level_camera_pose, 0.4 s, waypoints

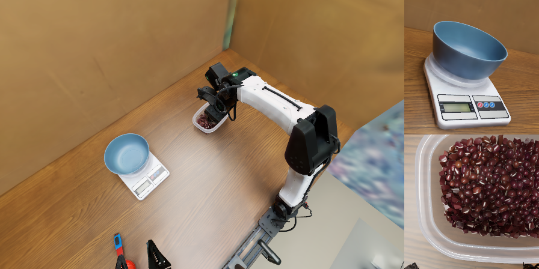R 54 621 410, -21 96 16, 64 1 77, 45. L -166 584 -46, -37 9 92, 86 -35 38, 89. Camera 766, 1 88 47, 100 -1 0
R513655353479596516564501577045 L459646239463509592586465538089

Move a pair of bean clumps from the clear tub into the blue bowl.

R515660360485598511565501576045
